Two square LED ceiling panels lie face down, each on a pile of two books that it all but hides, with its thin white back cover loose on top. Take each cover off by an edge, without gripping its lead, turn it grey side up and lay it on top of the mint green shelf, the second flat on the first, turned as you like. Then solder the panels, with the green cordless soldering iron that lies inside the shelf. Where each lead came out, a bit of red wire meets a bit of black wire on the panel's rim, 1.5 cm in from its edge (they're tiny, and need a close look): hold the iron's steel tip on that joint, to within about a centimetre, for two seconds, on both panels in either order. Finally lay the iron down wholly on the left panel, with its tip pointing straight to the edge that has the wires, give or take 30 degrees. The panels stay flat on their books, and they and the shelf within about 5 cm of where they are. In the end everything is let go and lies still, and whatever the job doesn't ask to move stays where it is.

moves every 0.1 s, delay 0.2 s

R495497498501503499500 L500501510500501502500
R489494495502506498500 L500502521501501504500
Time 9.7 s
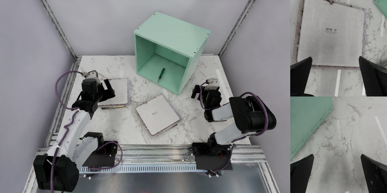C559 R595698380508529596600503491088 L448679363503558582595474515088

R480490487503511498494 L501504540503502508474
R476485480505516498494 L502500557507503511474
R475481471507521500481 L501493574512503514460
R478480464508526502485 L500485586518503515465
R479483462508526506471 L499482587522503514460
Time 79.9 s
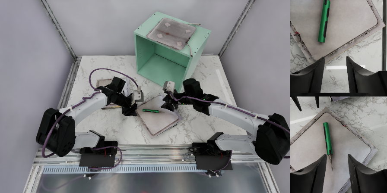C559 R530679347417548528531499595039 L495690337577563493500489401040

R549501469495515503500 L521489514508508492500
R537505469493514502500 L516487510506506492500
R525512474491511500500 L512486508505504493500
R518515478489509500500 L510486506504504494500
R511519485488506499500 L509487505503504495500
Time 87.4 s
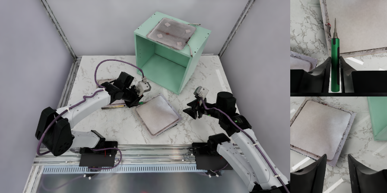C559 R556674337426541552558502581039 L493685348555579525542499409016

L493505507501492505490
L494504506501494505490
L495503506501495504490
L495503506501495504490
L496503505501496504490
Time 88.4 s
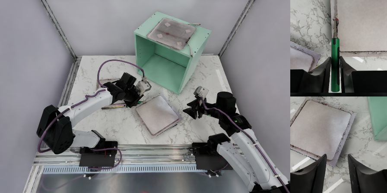C559 R556674337426541552558502581039 L491686350547583531551503414016

hold
L500502498
L500504496499501500490
L500507496498501501490
L499509496497500502490
L499512496496500502490
L498513497496500503490
L498512497496500502490
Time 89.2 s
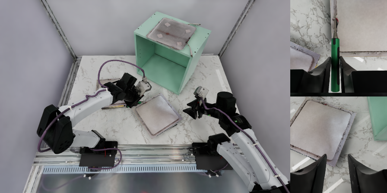C559 R556674337426541552558502581039 L492687349546584530551503414016

L498511497497500502490
L498510497497500502490
L498510496497500502490
L498510497497500502490
L498509497497500502490
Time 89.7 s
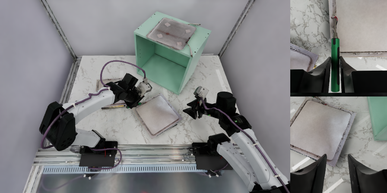C559 R556674337426541552558502581039 L491690349544585528551501414016

L498508497
L498506497
L498504498
L498504498
L498504498
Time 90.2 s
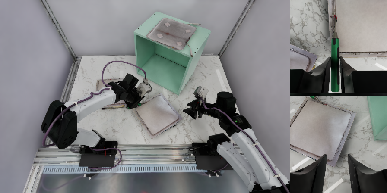C559 R556674337426541552558502581039 L491691349543586526551501414016

L498504497
L498504497
L498504497
L499504497
L499504497
L499504497
L498504498
L498504498
L498504498
L499504497
L499504497
L499504497
L498503498
L498503498
L498503497
L499502497
L499502497
L499501498
L499501498
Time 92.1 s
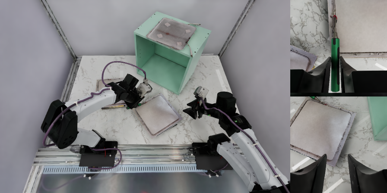C559 R556674337426541552558502581039 L491692349543586526551501414016

L498500498
L499500498
L499500498
L499500498
L499500498
L499500498
L499500499
hold
L500489500503500497490
L501478500507501494490
L501471502508497493490
L501465506510494492490
L494463524511485491490
L484464538512478492490
L466465554512470493490
L453464565513466493490
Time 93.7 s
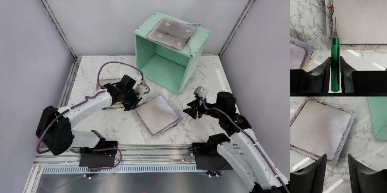C559 R556674337426541552558502581039 L488689345542587526555499417016

L445460571514466492490
L442460572514467492490
L441463572514468493490
L442467571513469494490
L448474569513471496490
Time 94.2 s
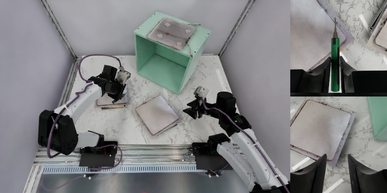C559 R556674337426541552558502581039 L465685362528586542585498447016

L452477569513471498490
L463485563513473501490
L470490558512474503490
L479489548513479504490
L485487542514482503490
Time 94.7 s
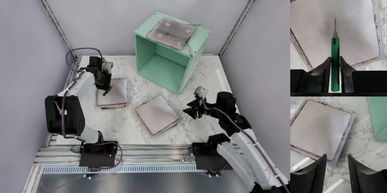C559 R556674337426541552558502581039 L448688375515588545597495477016

L488479539516487503490
L490476536516491502490
L492475534515494502490
L492475532515495502490
L492475532515495503490
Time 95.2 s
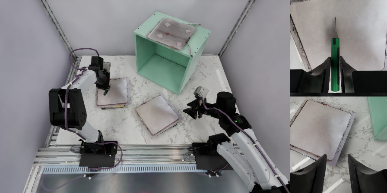C559 R556674337426541552558502581039 L445693379506590544600497492016

L493475532515496503490
L494476530515496502490
L496480526513498501490
L498487518509499500490
L498491510506499500490
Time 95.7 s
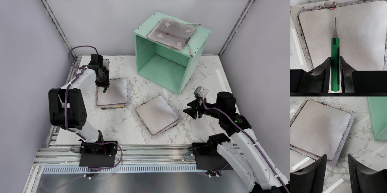C559 R556674337426541552558502581039 L443689384503587549600499495016

L499494506504500500490
L499496502
L500497500
L500498499
L500498498
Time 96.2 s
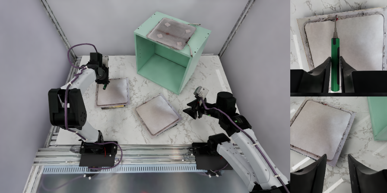C559 R556674337426541552558502581039 L443687387502584555600500496016

L500498498
L500498498
L501499498
L501501498
L501502498
L501503498
L501503498
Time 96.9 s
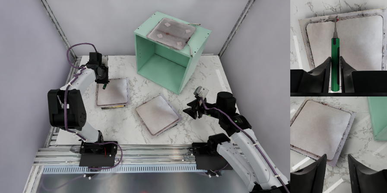C559 R556674337426541552558502581039 L443686388502583556600500497016

L500502498
L500502498
L500502498
L499505497498500500490
L498508496497500500490
L498511496496500500490
L499514495495500500490
L499516495494500500490
L500518495494500500490
L500520495493500500490
L500521495493500500490
L500521494493500500490
L499520494493500500490
L499519494493500500490
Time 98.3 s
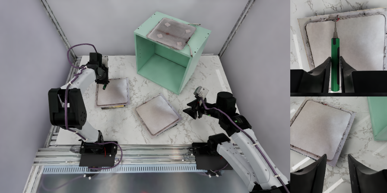C559 R556674337426541552558502581039 L442688387502584554600500497016

L500520494493500500490
L500518494494500500490
L500516495494500500490
L499514495495500500490
L500514495495500500490
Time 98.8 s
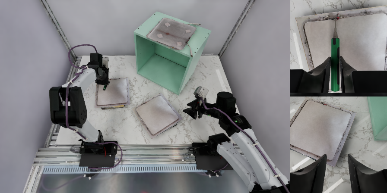C559 R556674337426541552558502581039 L442690387502585553600500497016

L500514495495500500490
L500514495495500500490
L500513495495500500490
L499509495496500500490
L500505496
L500502496
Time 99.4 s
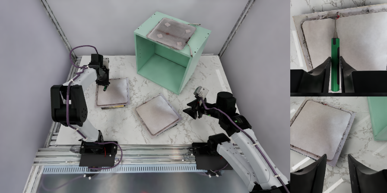C559 R556674337426541552558502581039 L442692387502586550600500497016

L500502497
L500501498
hold
hold
hold
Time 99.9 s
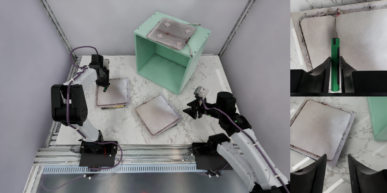C559 R556674337426541552558502581039 L442693386501587549600500497016

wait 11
L500502501
L500504502
L500504502
L500504502
L500503502
L500503502
L500503501
L500503501
L501503500
L500503499
L501502498
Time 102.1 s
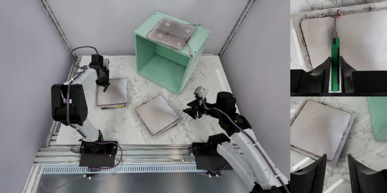C559 R556674337426541552558502581039 L442694387501587549600500497016

L500502497
L500502497
L500502497
L500502497
L500502497
L500502497
L501502497
L501502497
L500502497
L500502497
L500502497
L500501497
L500501497
L500501497
L500501497
L500501497
L500501497
L500501497
L500501497
L500501497
L500501498
L500501498
L500501498
L500488500504500500490
L500476501508500500490
L502469501512499501490
L503462504517498501490
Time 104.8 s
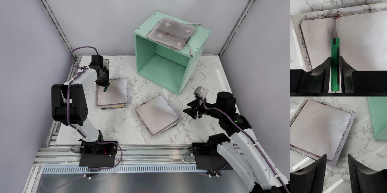C559 R556674337426541552558502581039 L442694386502587549600500497016

L509466507525496501490
L515471509531493502490
L520478510536491501490
L521478516540489500490
L514477525538488499490
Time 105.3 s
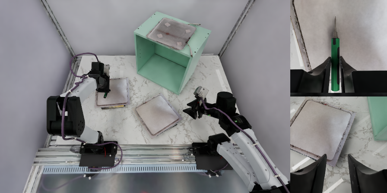C559 R556674337426541552558502581039 L445695375500585553600501497016

L509477530534489498490
L504477534527491497490
L502480533523492497490
L502484529518494497490
L503488527516495497490
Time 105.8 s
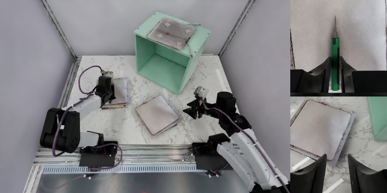C559 R556674337426541552558502581039 L449699373495570571600504503016

L503491524514496498490
L503494520512496498490
L502494517510496498490
L502494514508497498490
L502494511506497498490
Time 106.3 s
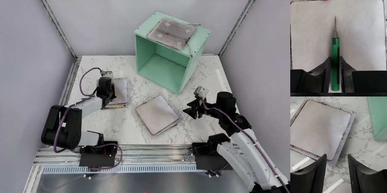C559 R556674337426541552558502581039 L449699377494564577600503505016

L503494510505497498490
L502494509505497499490
L503494509505497499490
L502494509505497499490
L502494509505497499490
L501494509505497498490
L501492510505497498514
L501491509505497498500
L503490509505497499516
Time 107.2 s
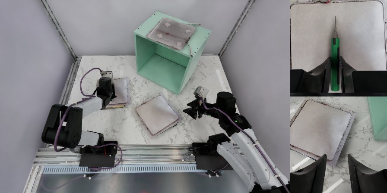C559 R556674337426541552558502581039 L449699377494563578600502505016

L503488510505497498505
L503486510505498498510
L503484510505498498508
L505473510505499498506
L505462510505499498500
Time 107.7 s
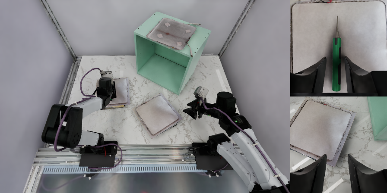C559 R556674337426541552558502581039 L449699377492563578600503507036

L505452510505499498500
L506442514507500497500
L507428514507502496500
L507421509506504496500
L506421503504505496500
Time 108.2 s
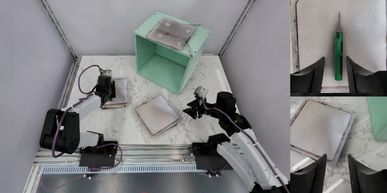C559 R556674337426541552558502581039 L448694375492568573600505506039

L503427498503506497500
L502442497502505498500
L502454499502504499500
L502465504505503499500
L502469509507501499500
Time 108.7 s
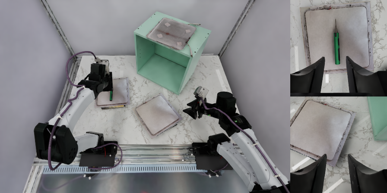C559 R556674337426541552558502581039 L449675372499572570600502500039

L502470514510500499500
L502467518512500499500
L503465521514500498500
L503464522515500498500
L503468521514499498500
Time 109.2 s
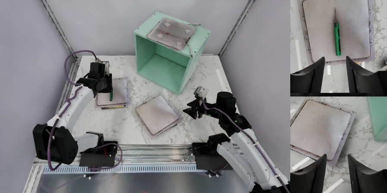C559 R556674337426541552558502581039 L449675368500576564600502498039

L502475517512499498500
L501484512508499499500
L501492508505500499500
L501497504
hold
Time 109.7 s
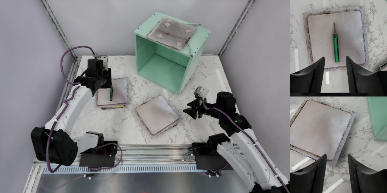C559 R556674337426541552558502581039 L450667373501569572600501498039

hold
L500502499
L499502498
L499502498
L499502498
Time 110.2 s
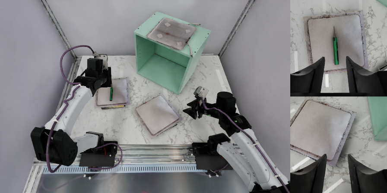C559 R556674337426541552558502581039 L450666374501567574600500498039

L499502498
L499502498
L499503498
L499503499
L499503499
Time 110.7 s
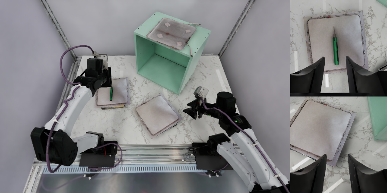C559 R556674337426541552558502581039 L450666374501567574600500498039

L499503499
L500503499
L500503499
L500503499
L500503499
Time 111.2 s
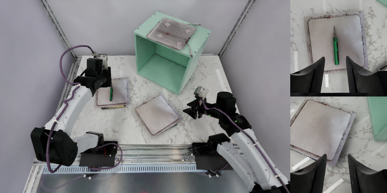C559 R556674337426541552558502581039 L450666374501567574600500498039

L500503499
L500503499
L500503499
L500503499
L500503499
L500503499
L500502499
L500502499
done
